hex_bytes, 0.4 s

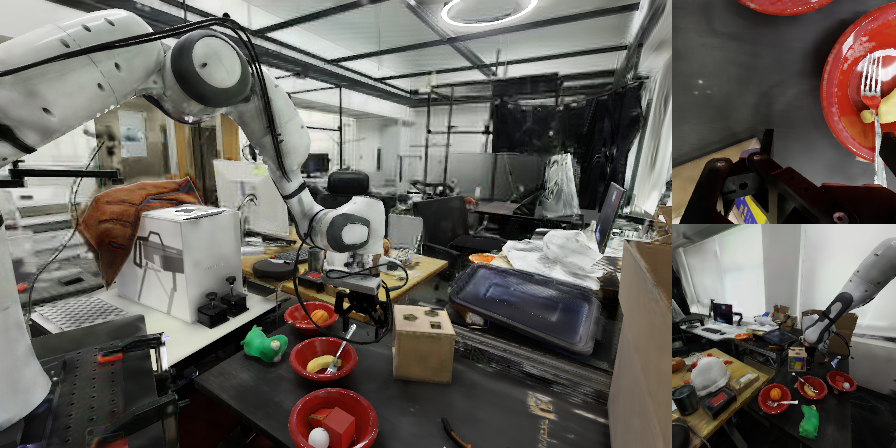R 66 445 731, -4 99 -12, -85 3 53, 86. Camera 564, 0 21 98, 100 -1 0

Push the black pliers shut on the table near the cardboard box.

8855B08317FA7AA82808A
